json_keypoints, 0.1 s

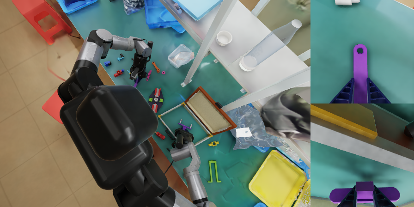R 307 -177 28, 35 21 -91, -50 86 0, 22. L 237 303 16, -50 -28 -82, -50 86 1, 18. Camera 118 -109 1044, 13 19 -97, 81 -58 0
{"right": {"points": [264.8, -202.1, 137.2, 317.7, -194.9, 27.8, 296.9, -159.0, 27.9]}, "left": {"points": [297.2, 336.7, 113.9, 227.2, 319.5, 16.1, 246.6, 286.3, 15.6]}}

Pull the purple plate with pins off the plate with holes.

{"right": {"points": [263.8, -201.4, 132.7, 311.0, -184.5, 23.2, 300.9, -167.2, 23.4]}, "left": {"points": [297.4, 336.7, 114.0, 232.1, 311.5, 16.0, 242.1, 294.2, 15.8]}}
